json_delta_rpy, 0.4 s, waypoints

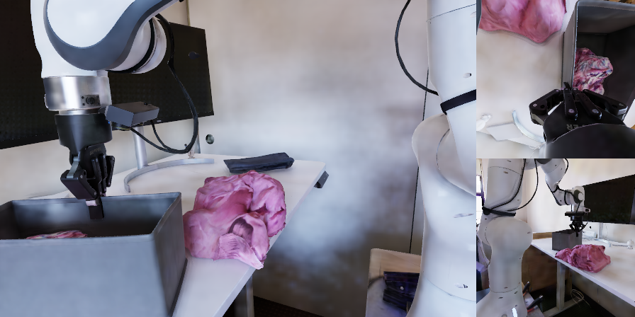R 551 216 107, 1 0 -100, -45 90 0, 4. Camera 133 512 291, 44 -87 -23, -90 -44 -4

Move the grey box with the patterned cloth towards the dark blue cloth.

{"arm": {"position": {"x": -0.9, "y": -0.1, "z": 130.0}, "rotation": {"roll": 0.1, "pitch": 0.5, "yaw": 0.1}, "grip": 0.00}}
